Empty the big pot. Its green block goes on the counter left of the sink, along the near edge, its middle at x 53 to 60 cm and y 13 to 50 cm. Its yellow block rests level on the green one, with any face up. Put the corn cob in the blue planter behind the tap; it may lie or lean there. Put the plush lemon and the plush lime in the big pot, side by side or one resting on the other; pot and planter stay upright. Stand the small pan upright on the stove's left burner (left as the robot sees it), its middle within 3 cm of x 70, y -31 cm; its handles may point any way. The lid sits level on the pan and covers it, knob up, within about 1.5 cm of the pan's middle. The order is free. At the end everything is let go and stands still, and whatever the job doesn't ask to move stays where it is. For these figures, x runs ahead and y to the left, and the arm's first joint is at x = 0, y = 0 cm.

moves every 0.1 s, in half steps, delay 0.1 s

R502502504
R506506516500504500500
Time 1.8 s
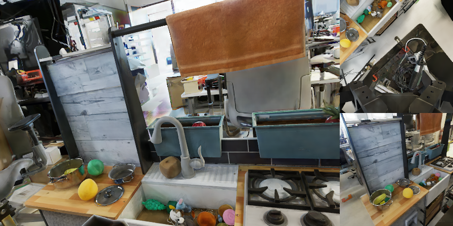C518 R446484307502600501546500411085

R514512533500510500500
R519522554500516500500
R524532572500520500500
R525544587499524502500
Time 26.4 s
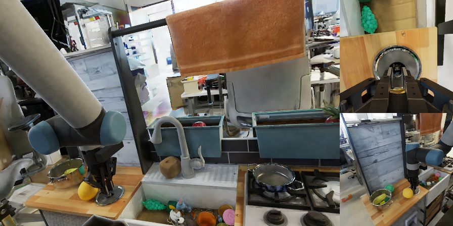C518 R427600387500600500457500410015

R501496498500500500485
R504494498
R511488495
R517480492
R519472494
R516468494
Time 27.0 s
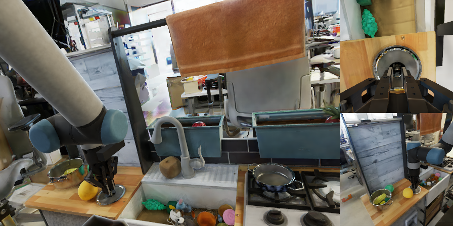C518 R430598386500600500457499410015

R507466497
R502464497
R493464496
R490466490
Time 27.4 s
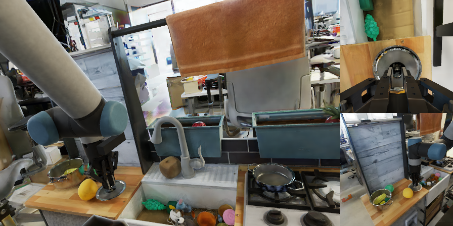C518 R431593385500600499457499410015

R483470489
R481472485
R478474485
R478474485
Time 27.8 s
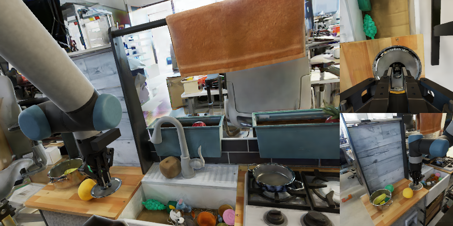C518 R429589383500600499457499410015

R478474485
R478474485
R485482490
R491490496
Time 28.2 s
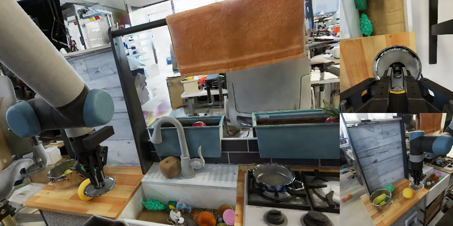C518 R425585380500600500457499410015

R496494499
R496494499
R497494501
R497494501
R497496501
hold
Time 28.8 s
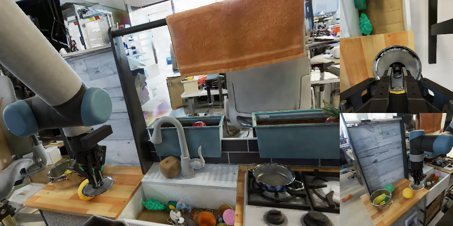C518 R425585380500600500457500410015

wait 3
R529498503500506500490
R606490507500524500490
R708482504500548500490
R784476485500566500490
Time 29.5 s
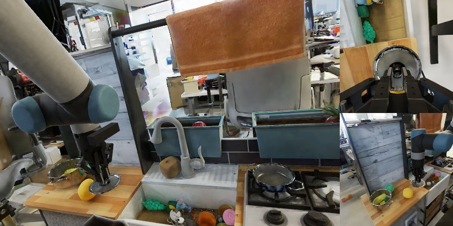C518 R436583380500600500450500414015

R806476459500570500490
R771480440500562500490
R686488447500542500490
R586498469500520500490
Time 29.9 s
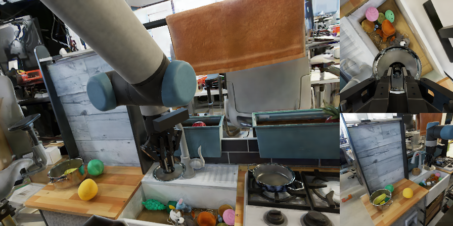C518 R486578374500600501420501440015

R523504491
R502508497
R501506498
R501508498
R501506498
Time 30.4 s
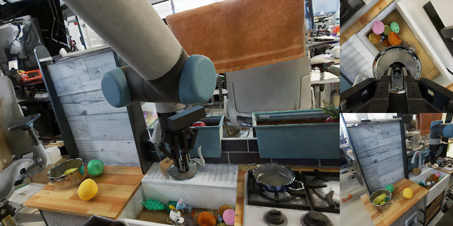C518 R492578371500600501417501445015

R501504498
hold
hold
R561502496499514502490
R694500475499546502490
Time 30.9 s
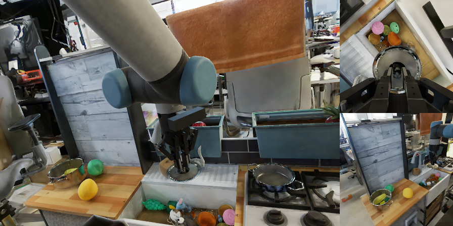C518 R493578371500600500416500445015

R807498440500574500490
R725498447500554500490
R650500450500536500490
R556500478500514500490
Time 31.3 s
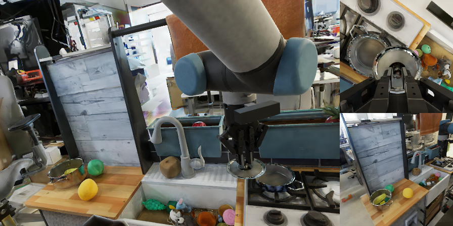C518 R534578363500600500403500476015

R543500483500510500490
hold
hold
hold
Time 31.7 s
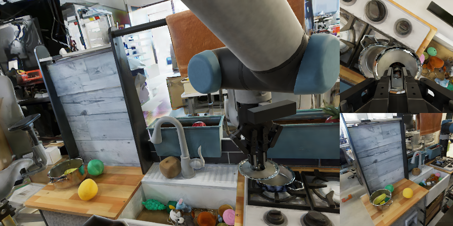C518 R540578361500600500402500481015

hold
R509504504
R518508505
R517508504
R514506500
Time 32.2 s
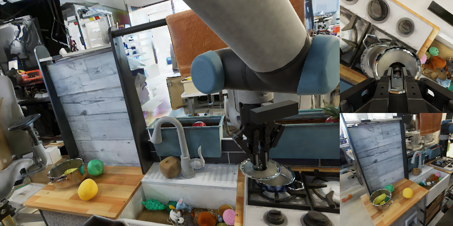C518 R542579361500600500402500481015

R516506501
R518506502
R516506501
R514506500
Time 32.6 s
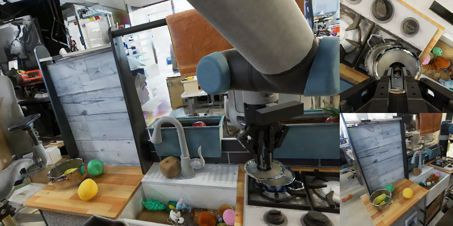C518 R545580362500600500402500481015

R516506501
R513506502
R512506501
R509508501
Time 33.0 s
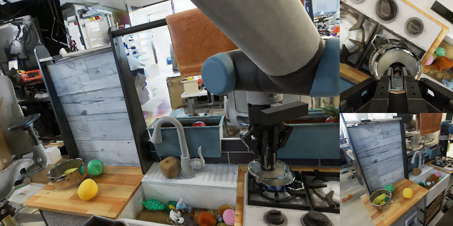C518 R547580362500600500402500481015

R509506501
R509506501
R508504498
R507506500
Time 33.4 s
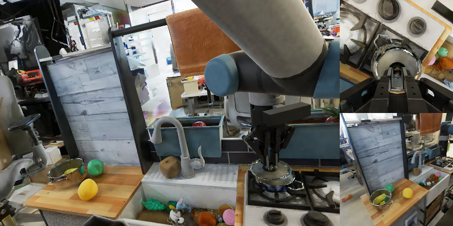C518 R549581363500600500402500481015

R506504499
R504506501
R503506499
R503506499
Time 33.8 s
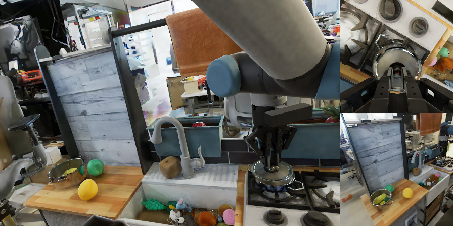C518 R549582363500600500402500481015

R503506499
R503506499
R503506499
R504506501
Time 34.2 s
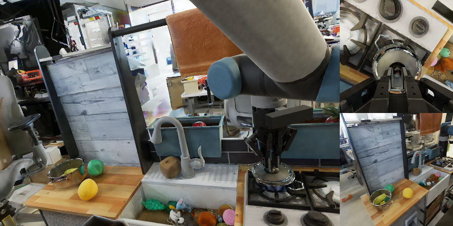C518 R550583363500600500402500481015

R504506501
R504506501
R504506501
R504504501
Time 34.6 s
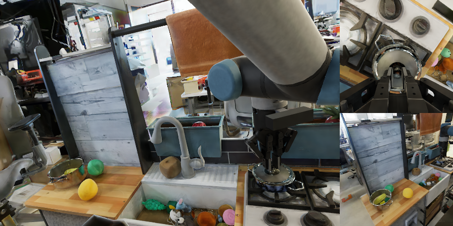C518 R550584363500600500402500481015

hold
hold
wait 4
R500500500500500500540
R500500500500500500540
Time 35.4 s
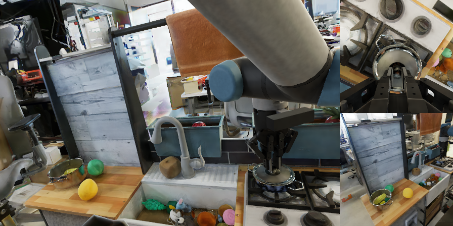C518 R550584363500600500402500481015

R500498500500500500540
R500498500500500500540
R500486500500500500529
R500476500500500500516
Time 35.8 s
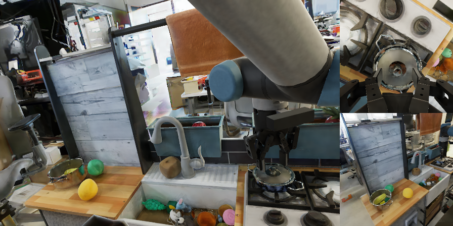C518 R550584363500600500402500481058

R500466500
R500462500
R500470500
R500482500
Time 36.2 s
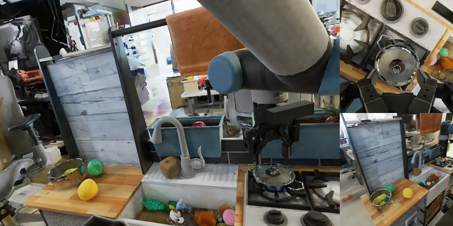C518 R550580363499600500402499481068

R500492500
R500492500
R500494500
hold
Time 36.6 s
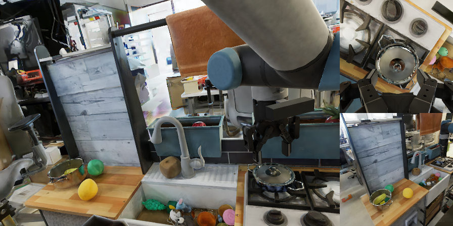C518 R550579363500600500402500481068

hold
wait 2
R476500510
R410500536
R322502563500496500500
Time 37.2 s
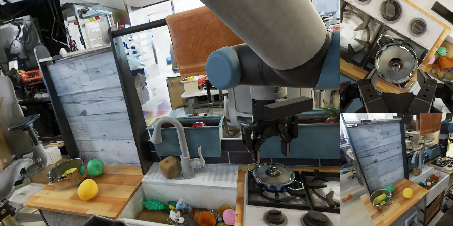C518 R547578364500600500402500481068

R244500575500494500500
R197500562501492498500
R297498536
R300498514501494498500
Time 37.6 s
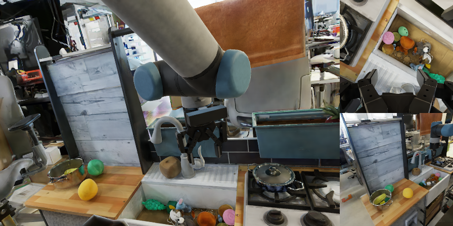C518 R503579375500600500402500478068

R295498496
R258498483500494500500
R345498482
R431498492
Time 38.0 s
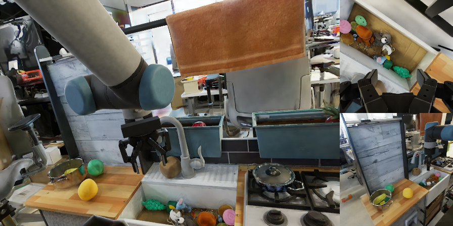C518 R467578373500600500403500475068

R483500500
R498500503
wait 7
R483502518
R440502560498498499500
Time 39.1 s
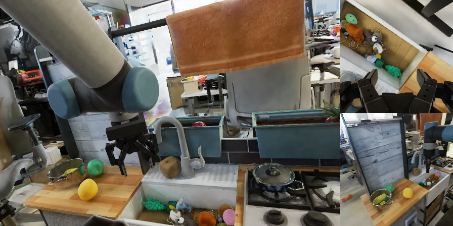C518 R461578373500600500403500475068

R374504615498496499500
R304506652500494500500
R247508659499492502500
R323508597
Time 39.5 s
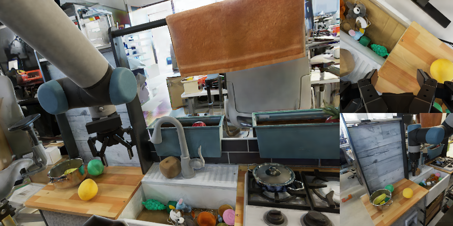C518 R436578394501600501404501472068

R311506579497496501500
R291506569500496500500
R246506572
R331508532499496502500
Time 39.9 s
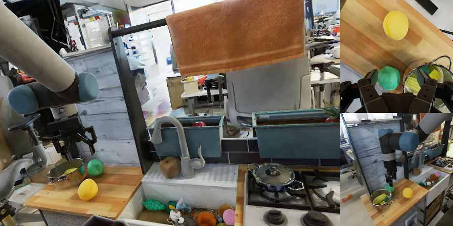C518 R397578411500600501405500469068

R423508510
R481506499
R499506497
R501506496
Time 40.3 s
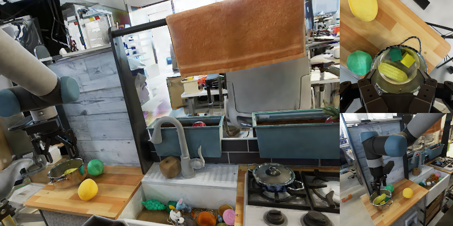C518 R381579414500600500405500468068

R501506496
R501506496
R501504498
R501504498
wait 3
R504510493491486496469
R510520490480474494469
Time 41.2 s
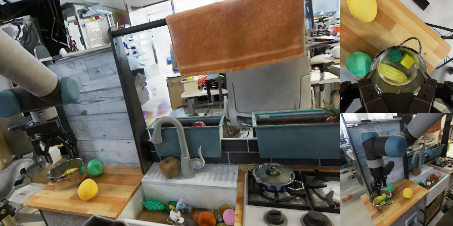C518 R381579414500600499406500467068

R512526486474464492470
R512526486476464493486
R508526488480468494500
R507526493485474494500
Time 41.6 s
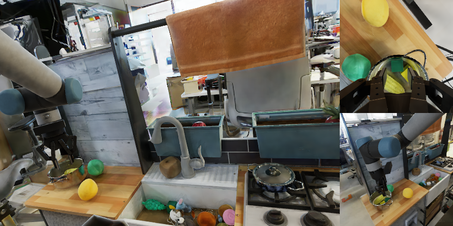C518 R384584411506599485414497449037

R502516497491484496500
R501516498496492499500
R497518501
R499520502
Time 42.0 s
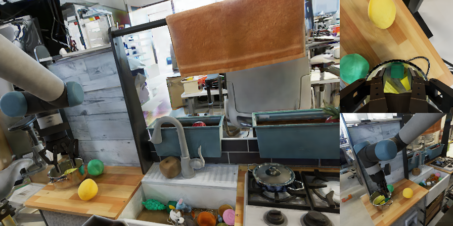C518 R384588410509597480419495441037

R499518502
R499516502
R499518502
R499516502
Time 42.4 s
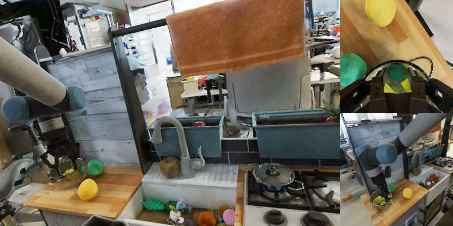C518 R384591410509597480420495441037

R499514502
R499512502
R499510502
R499510502
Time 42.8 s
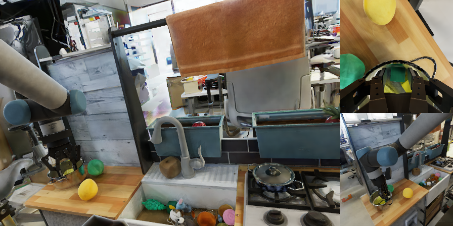C518 R384594410509597480420495441037

R499508502
R498506503
R498506503
R498506503
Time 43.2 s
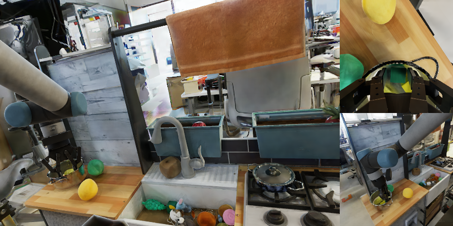C518 R384595410509597480420495441037

R497506501
R496504502
R496504502
R496504502
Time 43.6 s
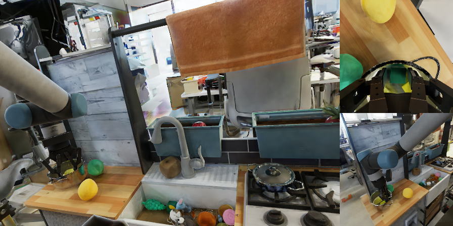C518 R384596410509597480420495441037

R497504501
R497504501
R497506501
R497506501
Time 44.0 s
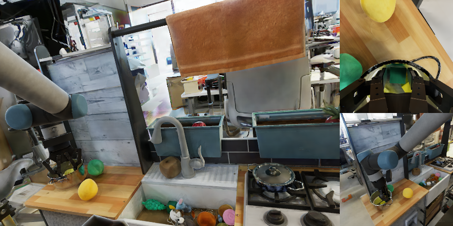C518 R384597410509598480420495441037

R496506499
R496506499
R496506499
R497504501
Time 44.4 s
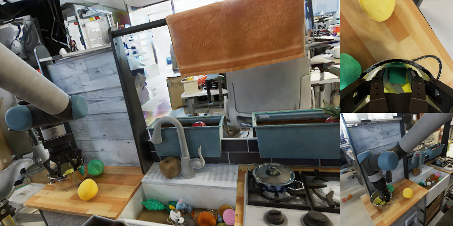C518 R384598410509598480420495441037

R497504501
hold
hold
hold
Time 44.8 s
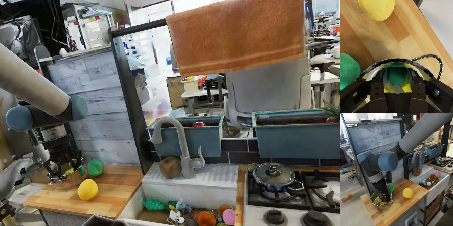C518 R384599410509598480420495441037

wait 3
R500498500501500498463
R500498500500500500463
R500498500500500500464
R500494500500500500473
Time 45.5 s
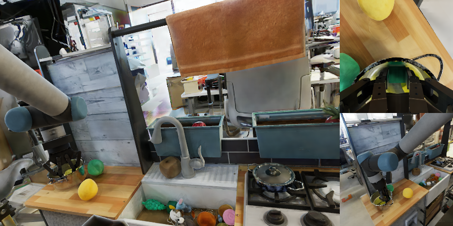C518 R383599410510598480420496441027

R500494500500500500473
R501492498500500500473
R502490501
R503486502
R505474503
R507464504
R507458504
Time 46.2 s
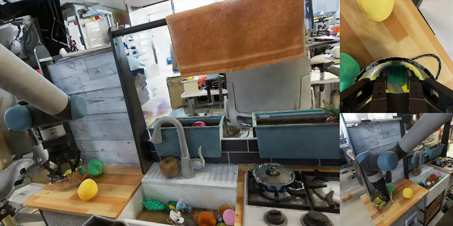C518 R383597410509597480420495441027

R505460503
R503458502
R503458502
R503458499
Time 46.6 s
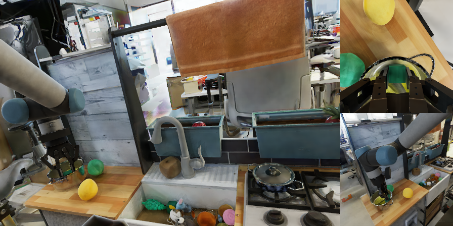C518 R384591410509597480420495441027

R503458499
R502458501
R502458501
R502458501
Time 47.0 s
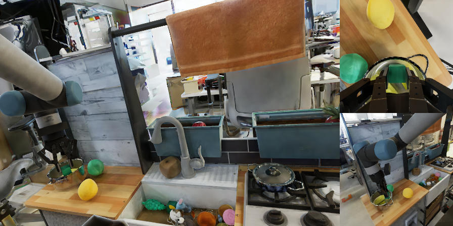C518 R384586410509597480420495441027

R502458501
R500458500
R500458500
R500468500
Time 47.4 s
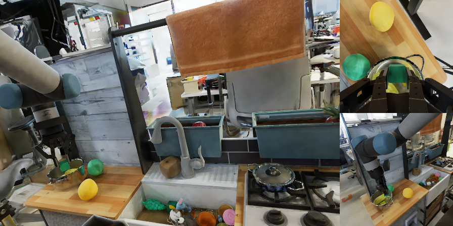C518 R384580410509597480420495441027

R502480501
R502490501
R500490500
R502490501
R502490501
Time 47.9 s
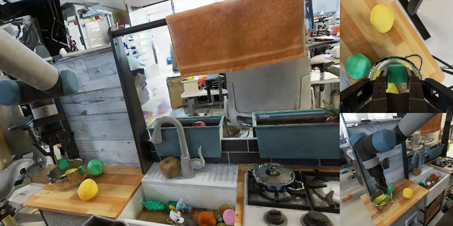C518 R383578410509597480420495441027

R502494501
R500496500
hold
hold
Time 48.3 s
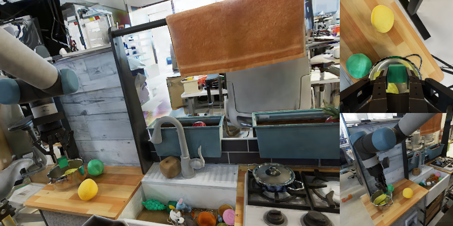C518 R383577410509598480420496441027

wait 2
R513500495
R548502482500494500490
R596504459502488501490
R635506432503482499490
R654506409503478499490
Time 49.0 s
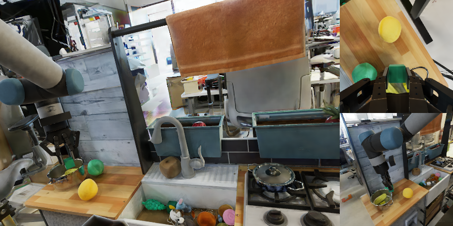C518 R394578405510598481423495437027

R657504389501476498490
R645502379501478498490
R624500379501480498490
R591500398500484500490
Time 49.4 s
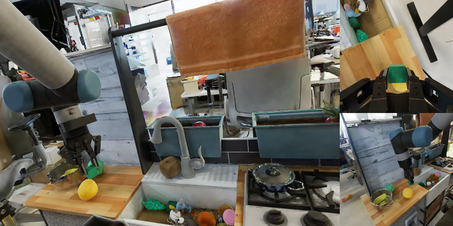C518 R421579384513598483432496427027

R558500433500488500490
R525500471
R507500493
hold
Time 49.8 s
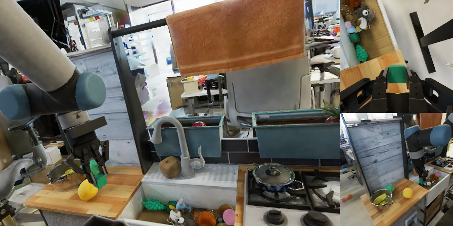C518 R431579372514598484437496422027

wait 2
R502512501
R502524501
R500534500
R500536500
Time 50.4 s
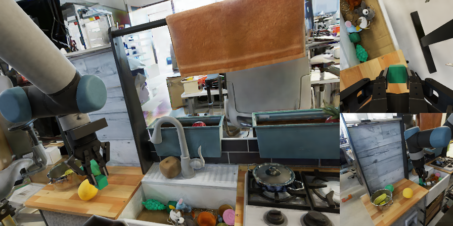C518 R431581373514598484437497422027

R501536498
R499536497
R499526497
R499524497
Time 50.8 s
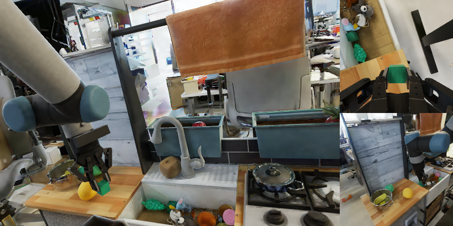C518 R431586373514598484437497422027

R499526497
R499528497
R499526497
R500524500
